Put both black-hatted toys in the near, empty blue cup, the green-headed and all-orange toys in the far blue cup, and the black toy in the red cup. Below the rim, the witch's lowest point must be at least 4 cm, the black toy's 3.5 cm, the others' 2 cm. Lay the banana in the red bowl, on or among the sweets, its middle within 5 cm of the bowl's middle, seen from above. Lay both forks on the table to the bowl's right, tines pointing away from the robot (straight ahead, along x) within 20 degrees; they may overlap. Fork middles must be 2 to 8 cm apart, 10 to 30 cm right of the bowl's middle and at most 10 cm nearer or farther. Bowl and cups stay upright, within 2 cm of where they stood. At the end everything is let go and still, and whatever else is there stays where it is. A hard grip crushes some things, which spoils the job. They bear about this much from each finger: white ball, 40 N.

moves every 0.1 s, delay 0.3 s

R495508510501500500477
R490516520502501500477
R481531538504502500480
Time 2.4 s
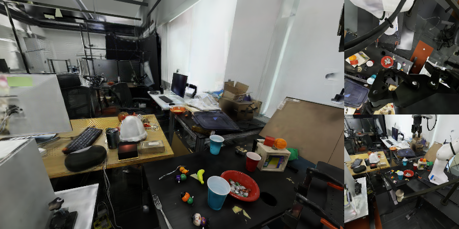C521 R591495324503597475432484428089e682443270

R476543554505502500490
R473551564505502500500
R472554569505502500500
R471556570505502499500
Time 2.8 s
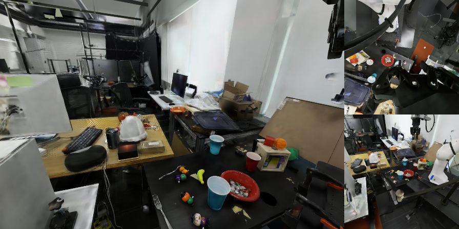C521 R587499328502597477431485429066e680441272

R471556570506501499500
R471557568506501499500
R471558567506501499500
R472558566506501499500
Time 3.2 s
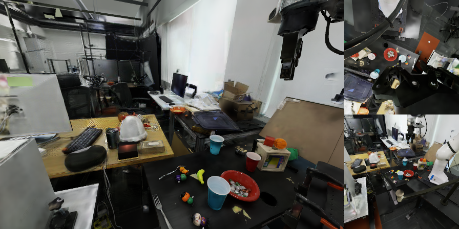C521 R579515347500598482428488431066e669436280

R471558566506501499500
R471559566506501499500
R470560566506501499500
R470561564505501499500
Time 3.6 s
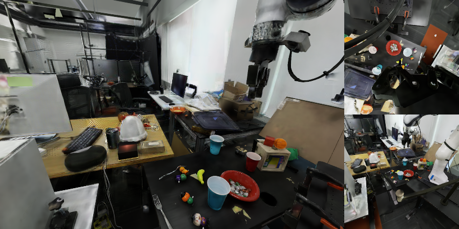C521 R571533364500599488426492433066e656433293

R470560563505501499500
R473553557504501499500
R476546551504502499500
R480535543504502500500
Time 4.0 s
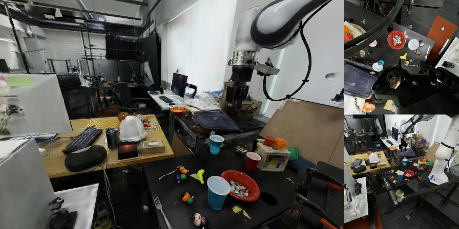C521 R564552381500600494425496434066e642435308

R483527536504502500500
R487519529504502500500
R489514525503502499500
R491510521503501499500
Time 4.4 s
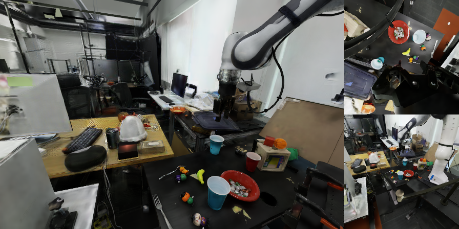C521 R558566393500600496424497435066e631440321

R492507519503501499500
R494504516
R496501513
R497500511
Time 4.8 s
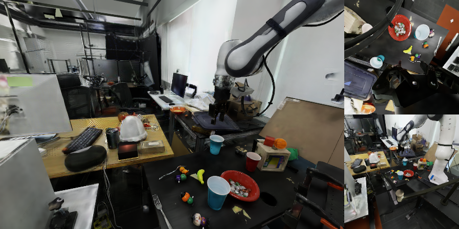C521 R556571397500600497424498435066e626443326

R498499510
R498498509
R499499509
R499499507
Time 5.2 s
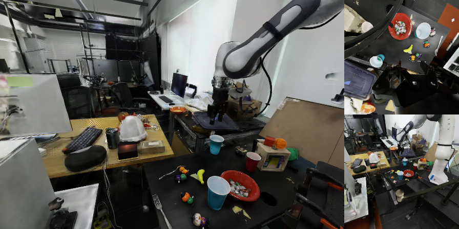C521 R555572399500600498424499435066e625444327

R499500505
R499500503
hold
hold
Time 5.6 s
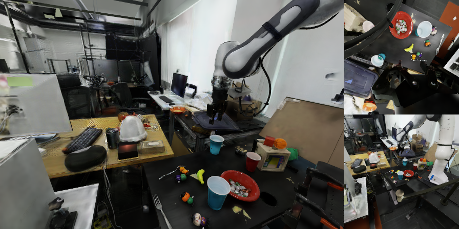C521 R555572400501600500424500435066e625444328

hold
hold
hold
R498514498500506500500
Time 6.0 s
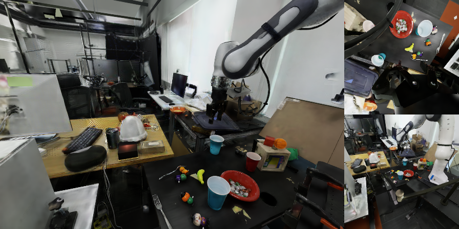C521 R555572401501600500423500436066e625445328

R495528497500512501500
R490553494500522500500
R487572491499529500500
R484586489499534500500
R482592489499536500500
R480590491500538500500
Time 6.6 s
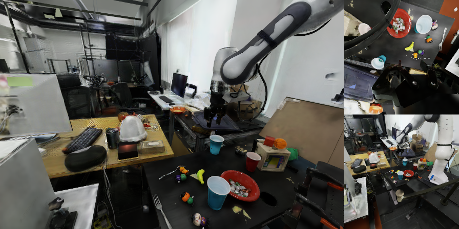C521 R553580401500600500415500447066e621448331

R478588494500538500500
R478576497500534500492
R480566499500530501492
R483551501500524501494
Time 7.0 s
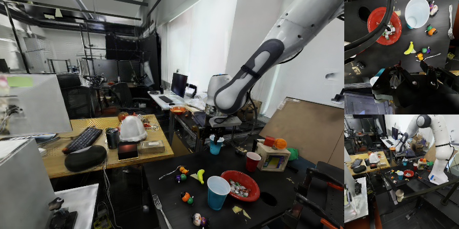C521 R550606397501600500402500481066e609460338

R486540502500520501500
R489529502501516500500
R490522502501513500500
R492516501501510500500
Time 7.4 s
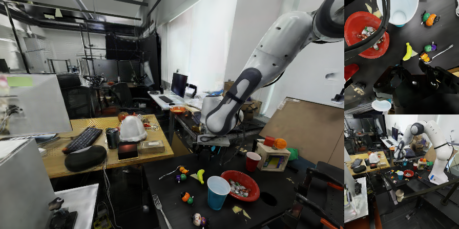C521 R546626395500600499400501509058e599474342

R493513500500508501500
R495508500500505501500
R497504501500504501500
R497501500
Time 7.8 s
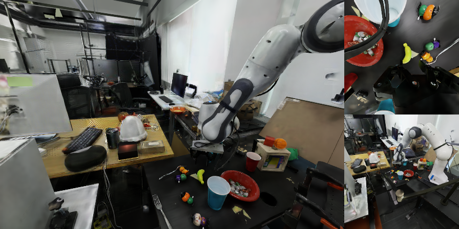C521 R544633395501600499402501521058e595480342

R497500500
R498499499
hold
hold
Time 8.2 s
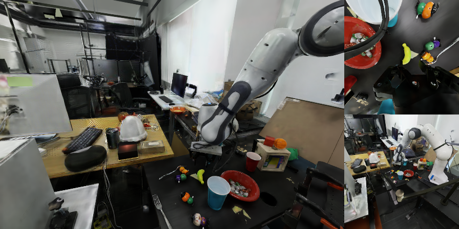C521 R543635396500600499403500523058e594482342

hold
hold
hold
hold
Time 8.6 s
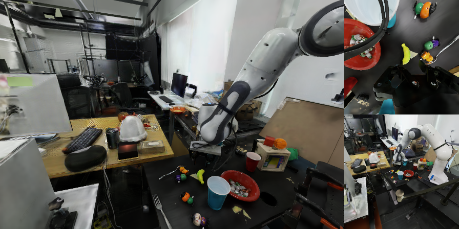C521 R542635396500600499403500526058e594482342

hold
hold
hold
hold
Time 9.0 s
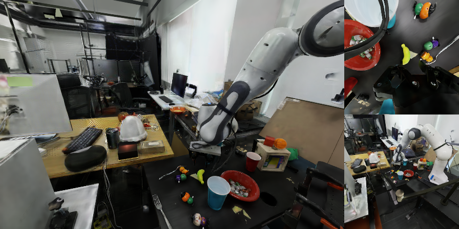C521 R542635395500600500403500526058e593482341

hold
R500511499
R501522499
R500532499
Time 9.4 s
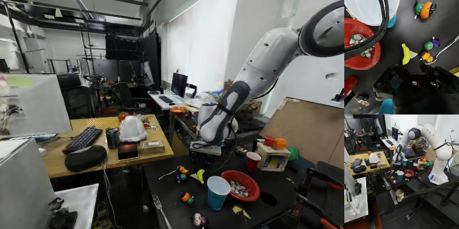C521 R542635396500600500403500525058e593482341

R498539500
R496537500
R494533501
R492526501
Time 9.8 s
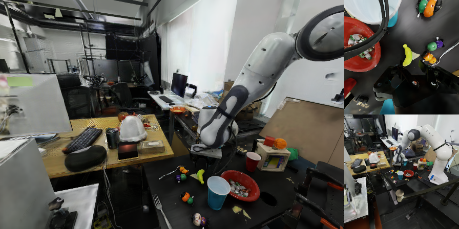C521 R544640395501600500403501525058e592485342

R492520502
R492515502
R493512502
R493508501
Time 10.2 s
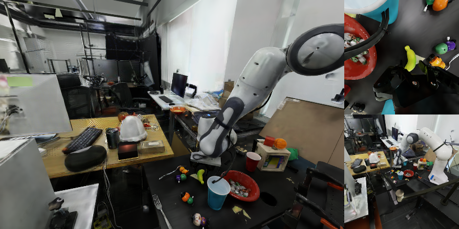C521 R545649395501600500403501524058e590493343

R494504501
R494502501
R494501500
R495501499
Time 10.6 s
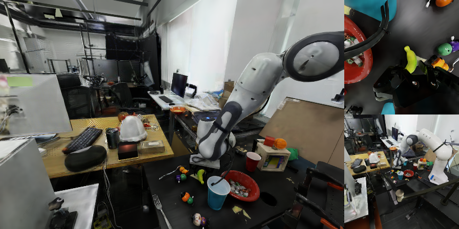C521 R544653395501600500403501524058e589496344

R495501499
R496501499499500501460
R498501501499500501460
R499501501500500500460
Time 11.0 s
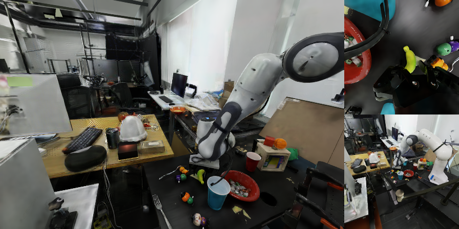C521 R543653395501600500403501524058e589497344

R500500500500500500460
R500500500500500499466
R500500499500500499472
R501500499500500499474
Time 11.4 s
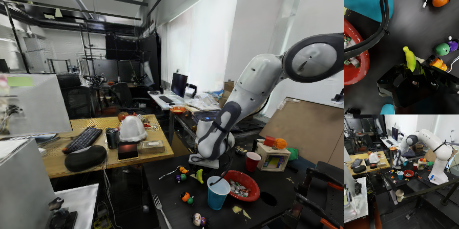C521 R543653395500600500403500525032e590497345

R501500499500500499474
R501500499500500499474
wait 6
R501485499
R501470500
R502443500
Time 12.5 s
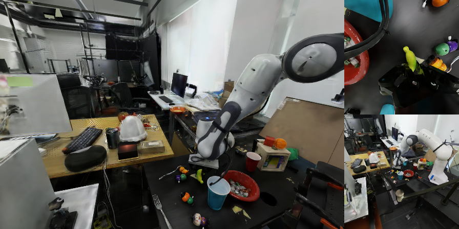C521 R542653395500600500403500525027e590497345

R503419500
R514403494
R525396487
R552417473
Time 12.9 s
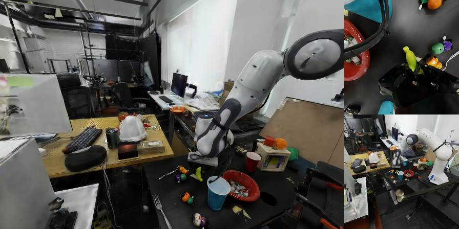C521 R541648396500600500403500524027e590493343

R575440461
R591475453
R596498452
R589522456
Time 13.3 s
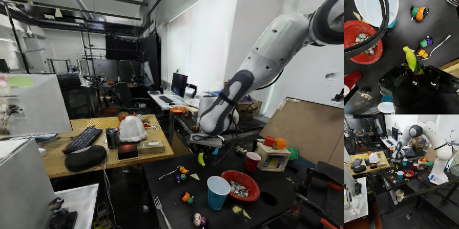C521 R544623396500600500403500525027e596474338

R580536461
R561542470500499503490
R545544479501499503490
R526540489501499503490
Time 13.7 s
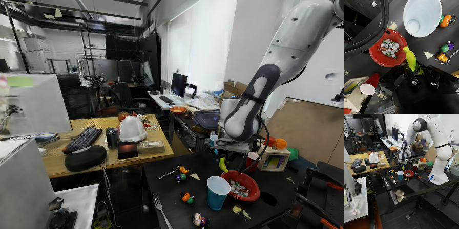C521 R569625383503600499403503525027e603465337

R513536494502500503490
R504529498502500503490
R498523502502500504490
R495517505502500504490
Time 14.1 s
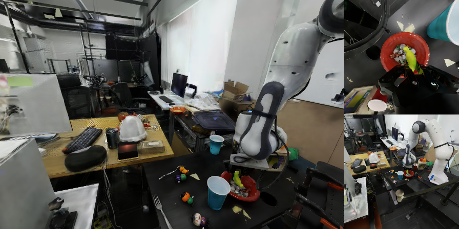C521 R584638376503600498403504525027e604471345

R496513506502500503490
R497508507502500503490
R497503506502500503490
R497500505502500503490
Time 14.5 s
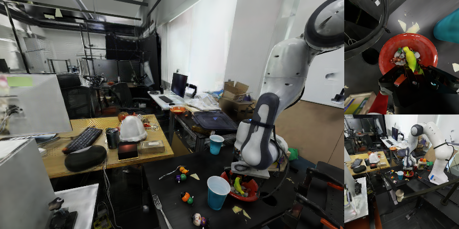C521 R585646374503600498403503525027e602478348

R498498504501500503490
R498497504501500503490
R498497503501500503490
R499498503501500502514
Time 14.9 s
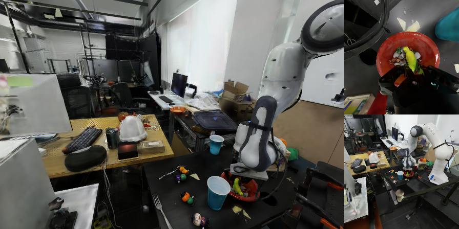C521 R584648375503600498403503525027e602480349

R500498502501500501513
R501499500501500501513
R501499499500500500505
R501499498
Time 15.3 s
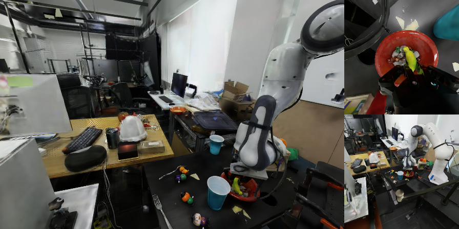C521 R584647376500600499403501525030e603480350

R502499498
R502499498
R502499498
R501499499
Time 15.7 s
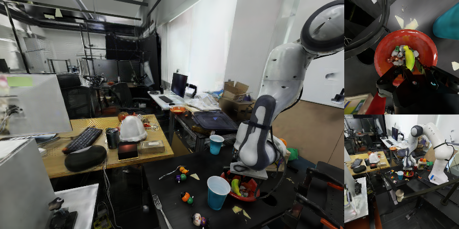C521 R583647376500600500403500525039e603480351

hold
hold
hold
R500485500
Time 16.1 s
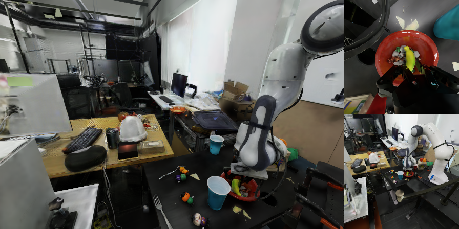C521 R584647376500600499403500525039e603479350

R500471500
R500446499
R501424498
R502407497
R503398495
R491401484496492500500
R479408474493485501500
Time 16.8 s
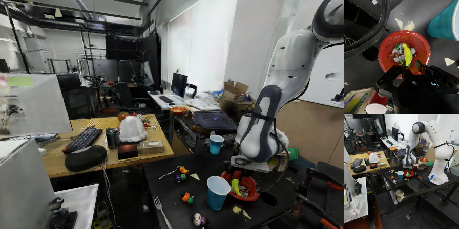C521 R583636377499600500403500525039e607470346

R460434462487473501529
R447457458483464500529
R437479457481458497526
R430494460481455495516
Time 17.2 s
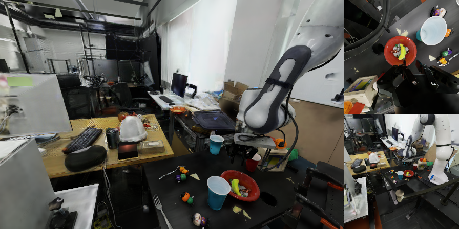C521 R578610374498600495401499516040e615451331

R429503466482456493507
R430509471483457491500
R434513476485460489500
R437514480487463488500
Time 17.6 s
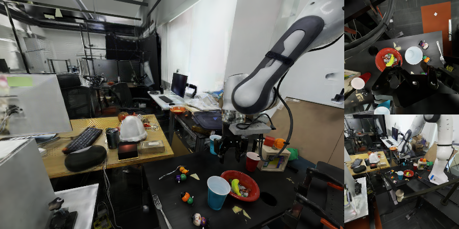C521 R560599358505597476403499476068e617447326

R441516484489466488500
R445517487491468488500
R450527491493471488500
R453537494495474488500
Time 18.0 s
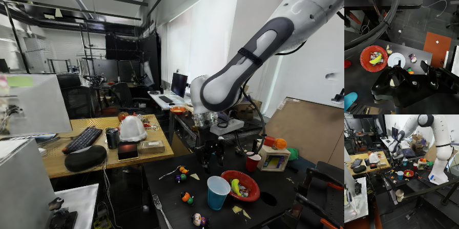C521 R541598346524591465421498439068e605458329

R463558500498480490500
R472575505500486492500
R484579511502491494500
R492575515503495495500
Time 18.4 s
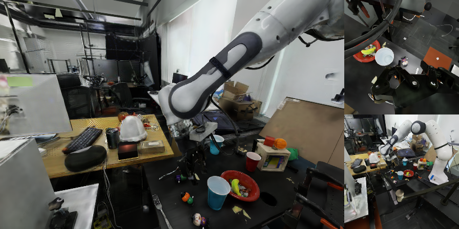C521 R528603338541584466441496419068e592474330

R495560518504497496500
R495547519505498497500
R494535518506498498500
R495528517506498498500
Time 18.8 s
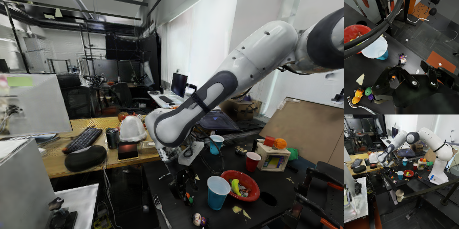C521 R524623336547581466448495415068e583493331

R496522515506497498500
R498520515506497498500
R499515515506497498500
R500512515506497498500
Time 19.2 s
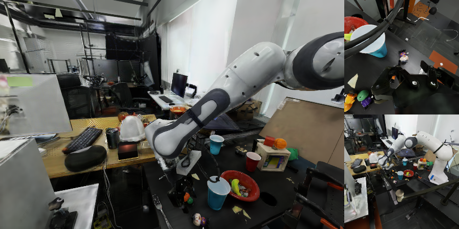C521 R523632337547581465447494415068e581503332

R500509515506498498500
R501507514506498498500
R501507514506498497500
R502507514506498497500
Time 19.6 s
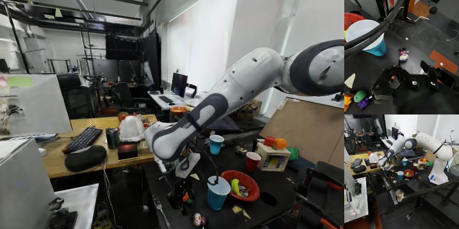C521 R522635337547581465448494415068e580506332

R502506511505498497500
R501505506504499498500
R500503503503500498500
hold
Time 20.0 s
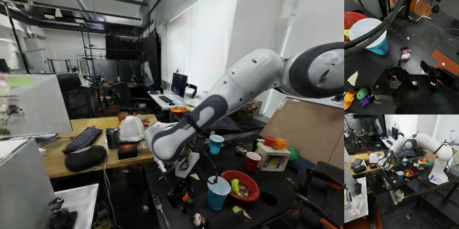C521 R522636339548581468449497414068e580507331

hold
hold
hold
hold
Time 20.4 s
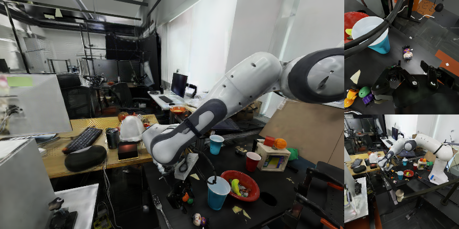C521 R522637341550581471450500413068e579509331

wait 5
R506507495499494501500
R512514491499487501500
R517523487499484501500
R519530484499483501500
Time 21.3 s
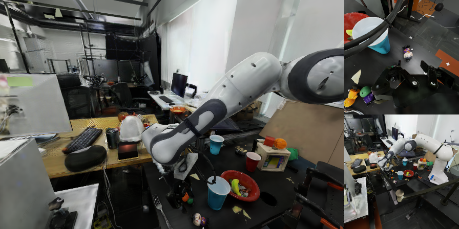C521 R522637341550581471450501414068e579509330

R517530486499488502500
R515528490499492503500
R512522495499495503500
R510517499499496503500
